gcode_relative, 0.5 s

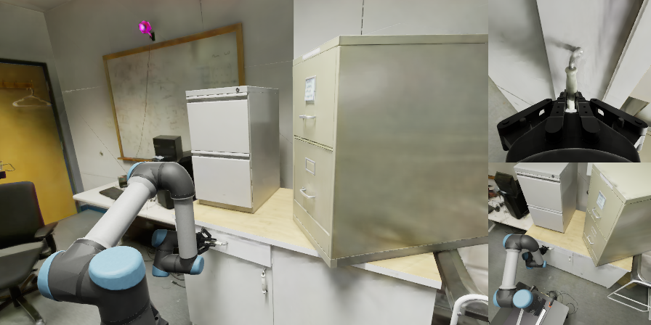R 558 189 -84, 82 -39 -42, 47 2 88, 12. Camera -253 -555 592, 81 53 -24, 54 -84 -5

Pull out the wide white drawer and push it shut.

G91 G1 X5.7 Y0.2 Z0.0 A0.0 B0.0 C0.0 S0.0
